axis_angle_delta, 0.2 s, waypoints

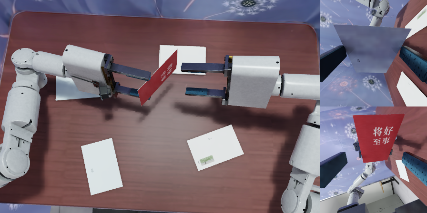R 432 -81 194, 13 97 -21, -24 -17 -96, 94. L 426 23 170, -24 -97 4, -19 1 -98, 90. Camera 232 -14 785, 23 0 -97, 0 -100 0

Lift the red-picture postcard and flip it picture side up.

right position: -0.2 0.0 -0.2; rotation: -0.44 -0.28 0.85 0.4
left position: -1.1 -0.3 0.7; rotation: -0.96 0.25 0.08 4.2; gripper: 8.5
